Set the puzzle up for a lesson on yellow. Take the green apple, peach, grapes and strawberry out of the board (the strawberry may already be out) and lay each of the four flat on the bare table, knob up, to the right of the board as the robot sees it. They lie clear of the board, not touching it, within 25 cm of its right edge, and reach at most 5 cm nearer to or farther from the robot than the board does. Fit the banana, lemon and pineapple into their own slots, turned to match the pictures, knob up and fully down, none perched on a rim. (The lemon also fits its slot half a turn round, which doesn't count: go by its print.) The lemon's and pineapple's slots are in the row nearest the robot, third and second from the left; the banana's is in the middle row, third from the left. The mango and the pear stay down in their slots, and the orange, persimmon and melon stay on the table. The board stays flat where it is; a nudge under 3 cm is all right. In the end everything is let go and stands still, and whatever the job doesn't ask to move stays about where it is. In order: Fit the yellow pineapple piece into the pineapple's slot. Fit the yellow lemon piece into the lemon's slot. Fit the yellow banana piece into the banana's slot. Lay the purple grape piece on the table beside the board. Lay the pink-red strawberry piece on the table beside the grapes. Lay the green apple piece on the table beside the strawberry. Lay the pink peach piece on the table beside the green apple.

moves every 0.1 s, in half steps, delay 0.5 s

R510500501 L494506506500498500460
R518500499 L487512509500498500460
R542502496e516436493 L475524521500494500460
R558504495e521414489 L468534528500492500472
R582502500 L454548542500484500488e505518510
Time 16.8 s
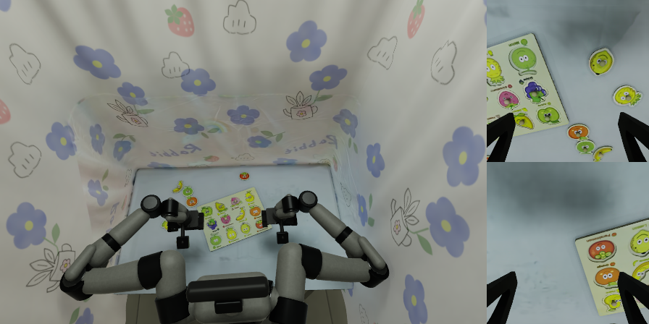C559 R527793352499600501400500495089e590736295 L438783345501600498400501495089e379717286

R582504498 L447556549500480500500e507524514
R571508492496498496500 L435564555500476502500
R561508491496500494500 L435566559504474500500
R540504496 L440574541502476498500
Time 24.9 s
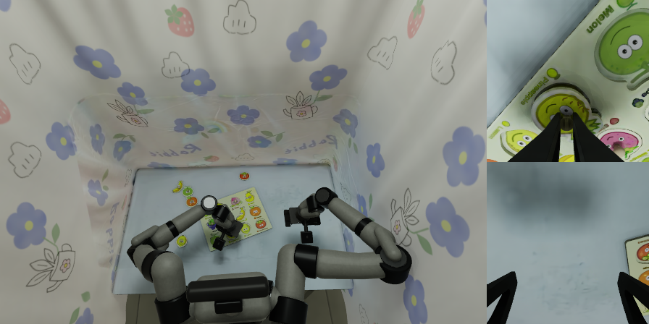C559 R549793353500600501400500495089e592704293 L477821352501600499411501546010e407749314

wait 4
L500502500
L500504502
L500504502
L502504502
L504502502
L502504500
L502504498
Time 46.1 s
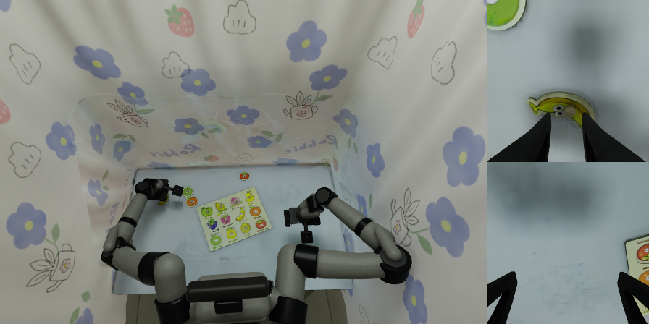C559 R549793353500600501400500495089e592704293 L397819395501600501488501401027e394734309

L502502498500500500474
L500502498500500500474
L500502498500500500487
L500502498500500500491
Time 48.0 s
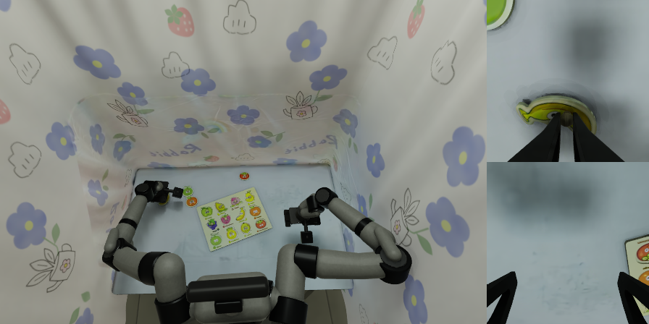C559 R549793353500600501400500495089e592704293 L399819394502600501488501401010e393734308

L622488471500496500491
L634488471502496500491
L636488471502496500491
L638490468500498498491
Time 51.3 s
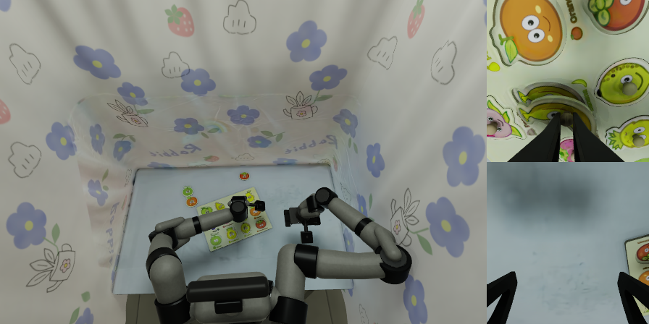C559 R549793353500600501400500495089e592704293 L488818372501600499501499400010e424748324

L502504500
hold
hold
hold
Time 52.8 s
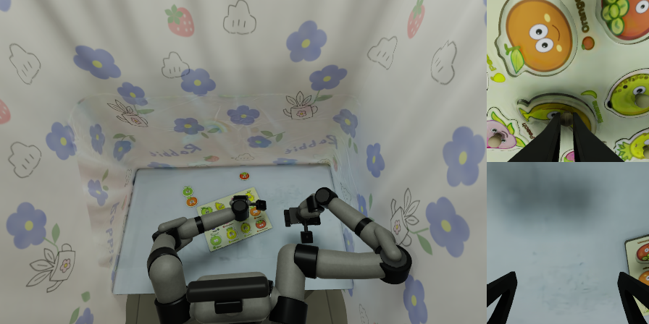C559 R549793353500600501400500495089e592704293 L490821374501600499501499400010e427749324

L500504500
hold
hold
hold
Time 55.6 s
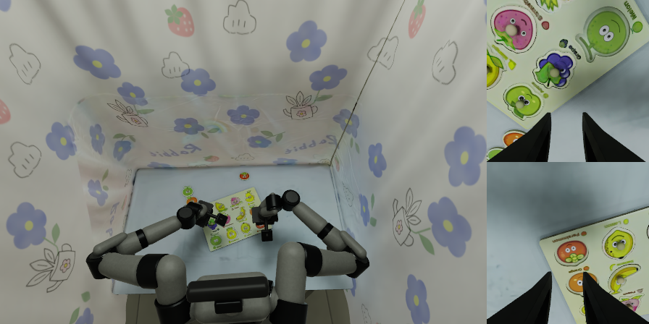C559 R507802357500600498400500495027e576748307 L444805359502600501458502409027e387721297

R389518516e413498547 L409486475502512502500
R407522513 L427488480500508502500
R420528506500500504500 L437490485500506502500
R444534495e457490518 L459492490
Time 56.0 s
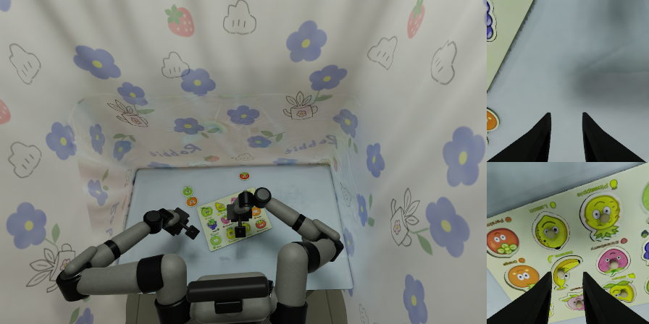C559 R485805362500600499400500495027e562752319 L422803351502600500442501418027e381707284

R460540490e471482516 L470494492
R482528497 L484496497
R488514507 L490496499
R492506502e493482510 L494496502
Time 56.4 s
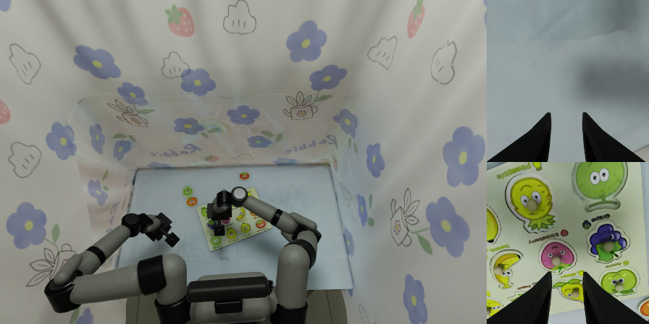C559 R463810365500600500400500495027e545753327 L405801345502600500435501424027e381699277

R496504500e497482510 L496496502
L496496502
L496496502
L496498502
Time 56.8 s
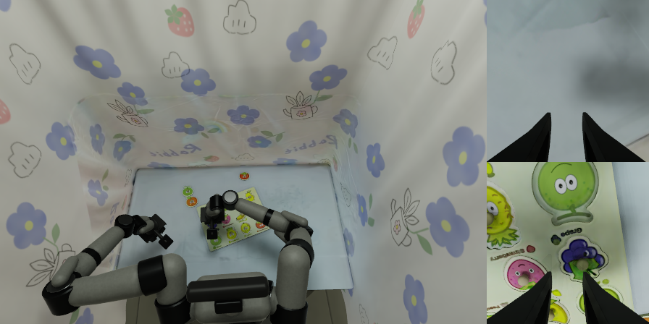C559 R458816363500600498400500495027e540752329 L402801344502600500435501424027e382697276

hold
hold
hold
hold
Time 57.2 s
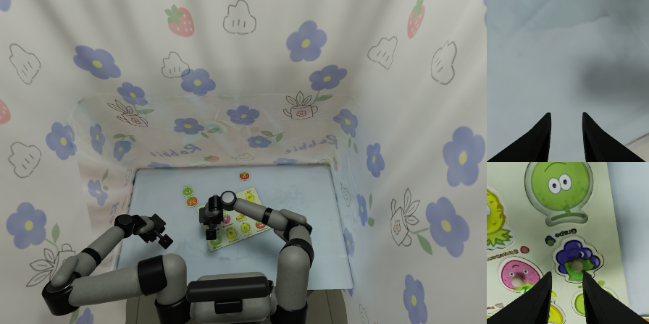C559 R457817363500600499400500494027e539750330 L402801344502600500435501424027e382697276

R498510504
R496520506
R490526501
R482524495e481488509
R484520491e485482509
R492510496
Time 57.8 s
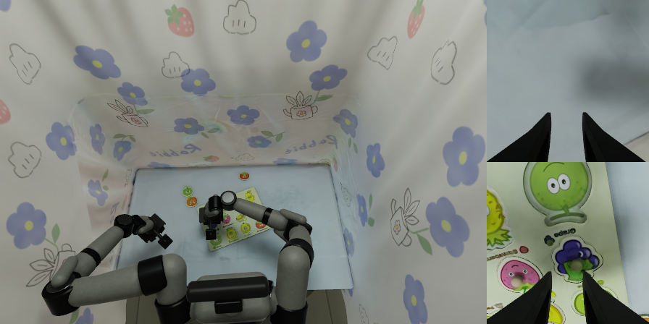C559 R457817363500600498400499495027e539750331 L402801345501600500435501424027e382697276

R492496504
R494498498
R496500498502500500473
R498500498502498500473
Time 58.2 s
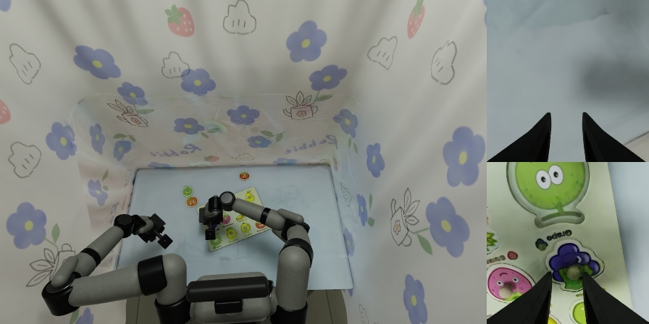C559 R456823363500600498400500495027e537750331 L401801345501600500435501424027e382697276

R498498500500498500486
R498500498500498500491
R498500498500498500491
R498498500500500500491
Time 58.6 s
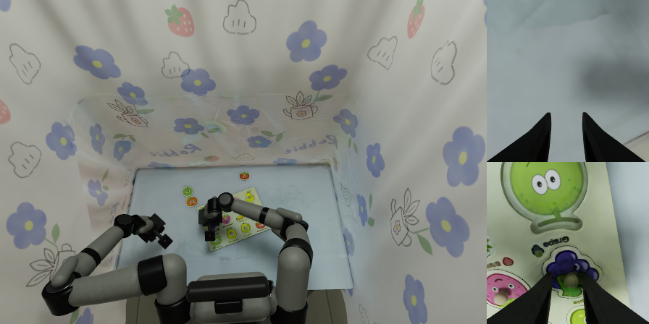C559 R456822364500600499400500496014e536749332 L401801345501600500435501424027e382697276

hold
hold
hold
hold
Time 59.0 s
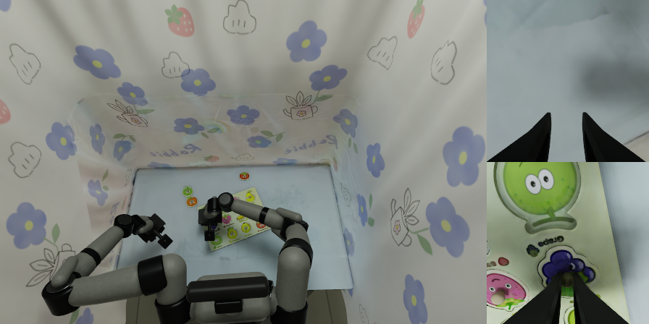C559 R455822364499600499400499496010e536748332 L401801345501600500435501424027e382697276

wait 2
R502498500
R504494502
R504492502
R502490502
R504480502e505472510
R508472502e509464513
R532462506
R552462503
R590478505
R610488506
R632498505e594452475
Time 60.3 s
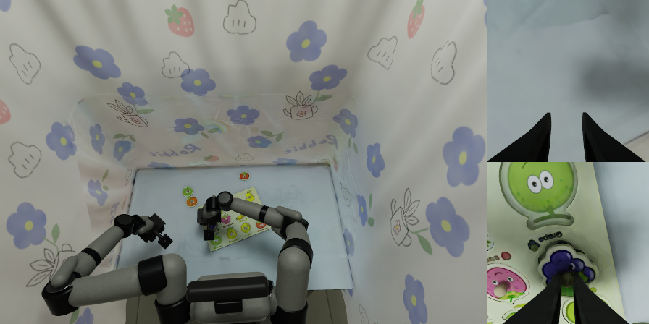C559 R455818364499600499400499495010e538745333 L401801345501600500435501424027e382697276

R638500504e594450465
R644502506
R644502504
R642500506
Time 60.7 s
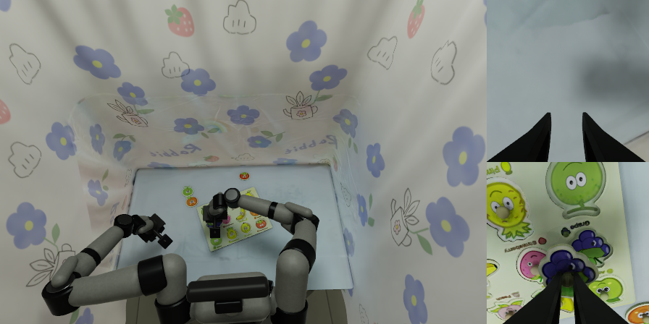C559 R467812364499600499400499495010e549738332 L401801345501600500435501424027e382697276

R642498508
R636500505
R628502503
R610508502e540486458
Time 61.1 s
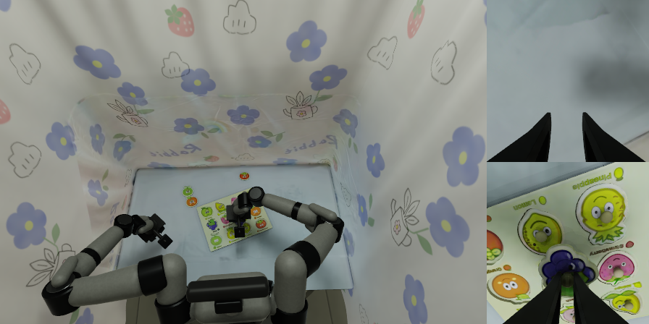C559 R489812363499600498400499495010e563731326 L401801345501600500435501424027e382697276

R600514501e532496464
R579532492
R563544485
R538546494
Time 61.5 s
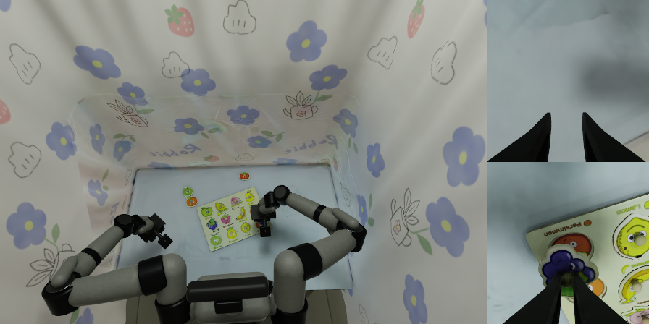C559 R518812364499600498400499495010e576723317 L401801345501600500435501424027e382697276

R518542497
R506534496
R496524496
R500512500
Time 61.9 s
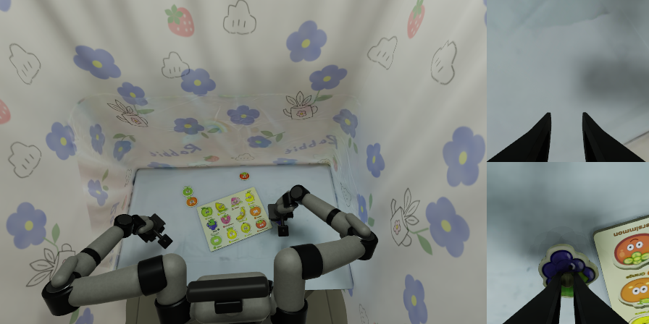C559 R532816365499600499400499495010e580722312 L401801345501600500435501424027e382697276

R504506502
R504502500
hold
hold
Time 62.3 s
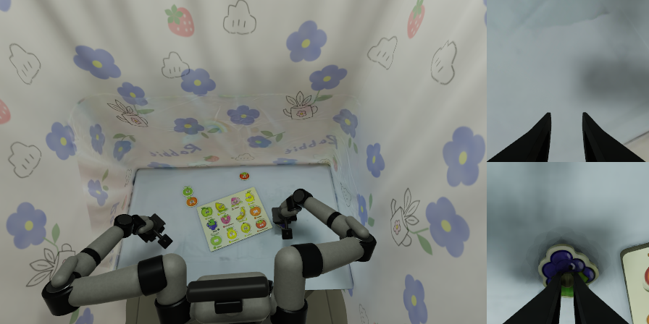C559 R535822364500600499400500495010e580725311 L401801345501600500435501424027e382697276

hold
hold
hold
hold
